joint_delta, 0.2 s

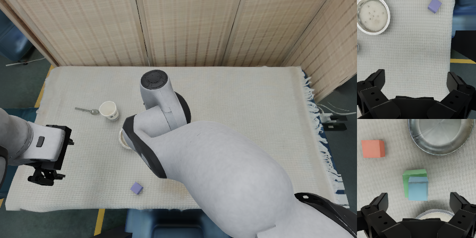R joints 14 19 13 -120 -6 139 86, 527 14 133, 2 1 -100, -98 17 -2, 85. L joints 1 -41 0 -153 0 113 45, 332 256 319, 2 -1 -100, -100 -2 -2, 85. Camera 240 -74 858, 40 3 -91, 7 -100 0

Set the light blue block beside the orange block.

R507524499530494482505499
